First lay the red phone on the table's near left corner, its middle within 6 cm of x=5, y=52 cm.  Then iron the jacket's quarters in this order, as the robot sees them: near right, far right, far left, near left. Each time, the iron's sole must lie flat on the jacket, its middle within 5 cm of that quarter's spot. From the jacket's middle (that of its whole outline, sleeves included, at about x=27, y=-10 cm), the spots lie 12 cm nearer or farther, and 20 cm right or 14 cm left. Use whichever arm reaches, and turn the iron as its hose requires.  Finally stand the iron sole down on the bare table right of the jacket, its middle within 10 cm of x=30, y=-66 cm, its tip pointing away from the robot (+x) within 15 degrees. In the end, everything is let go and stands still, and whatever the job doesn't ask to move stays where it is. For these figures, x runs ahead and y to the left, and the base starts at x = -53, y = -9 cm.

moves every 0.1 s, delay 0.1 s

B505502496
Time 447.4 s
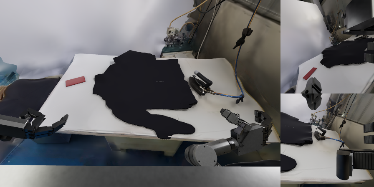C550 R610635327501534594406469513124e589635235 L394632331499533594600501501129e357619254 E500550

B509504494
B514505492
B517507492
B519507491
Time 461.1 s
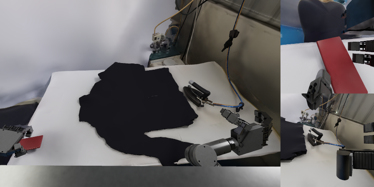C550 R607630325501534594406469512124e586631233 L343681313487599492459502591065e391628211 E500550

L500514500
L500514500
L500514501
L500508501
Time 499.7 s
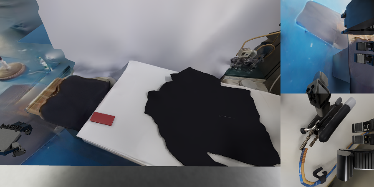C550 R744654322500600501402500518072e651604251 L348673310488599492459502591086e395623207 E500550

hold
hold
hold
hold
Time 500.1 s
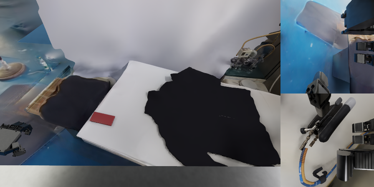C550 R744654322500600501402500518072e651604251 L348673310488599492459502591086e395623207 E500550

hold
hold
hold
hold
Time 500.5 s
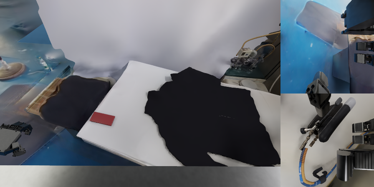C550 R744654322500600501402500518072e651604251 L348673310488599492459502591086e395623207 E500550

done
